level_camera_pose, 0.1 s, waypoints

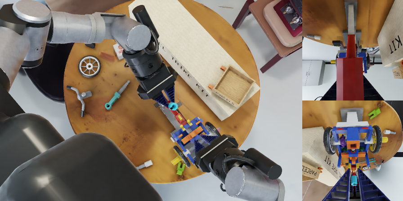R 139 1111 64, -28 89 37, -80 0 -59, 19. L 57 1146 174, 40 75 -53, 80 0 60, 13. Camera 1312, 0 99 16, 100 0 0
R535778266472589537420500441019 L514786293540575447580500560013

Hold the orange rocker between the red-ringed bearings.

R533778262480592534438515423019 L514786293539574446581500559000
